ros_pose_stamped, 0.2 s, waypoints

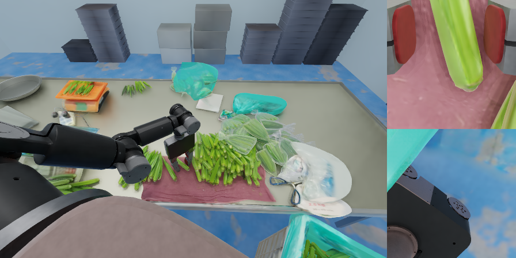R 143 -562 67, 0 0 -100, -79 -61 0, 106. L 446 344 13, -1 0 -100, 89 -46 -1, 52. Base. Head 30 48. Camera 66 41 862, 57 34 -74, 51 -86 -1
right_pose: {position: {x: 0.1434, y: -0.5621, z: 0.0665}, orientation: {x: -0.897, y: 0.442, z: -0.001, w: 0.002}}
right_gripper: {position: 0.1060}
left_pose: {position: {x: 0.4465, y: 0.3439, z: 0.0131}, orientation: {x: -0.853, y: -0.521, z: 0.003, w: 0.004}}
left_gripper: {position: 0.0520}
base: {forward: 0.0000, left: 0.0000, turn_left: 0.000}
head: {pan: 0.525, tilt: 0.839}

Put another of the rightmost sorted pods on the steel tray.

right_pose: {position: {x: 0.1435, y: -0.5621, z: 0.0665}, orientation: {x: -0.897, y: 0.442, z: 0.000, w: 0.001}}
right_gripper: {position: 0.1058}
left_pose: {position: {x: 0.4484, y: 0.3437, z: 0.0113}, orientation: {x: -0.854, y: -0.521, z: 0.001, w: 0.003}}
left_gripper: {position: 0.0280}
